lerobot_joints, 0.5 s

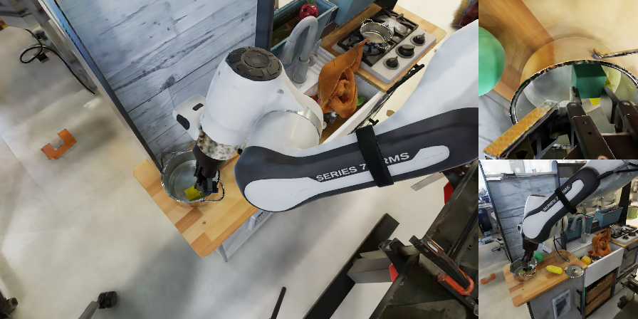R joints 4 85 31 -55 -28 147 -28, 735 337 59, 16 29 -94, -82 57 4, 28. Camera 508 423 616, 33 -30 -90, -67 -74 0
{"j1.pos": 4.0, "j2.pos": 84.8, "j3.pos": 31.0, "j4.pos": -54.7, "j5.pos": -28.5, "j6.pos": 146.9, "j7.pos": -27.5, "grip.pos": 31}

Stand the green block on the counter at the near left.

{"j1.pos": 12.1, "j2.pos": 60.6, "j3.pos": 14.4, "j4.pos": -85.6, "j5.pos": -26.8, "j6.pos": 161.5, "j7.pos": 13.9, "grip.pos": 0}
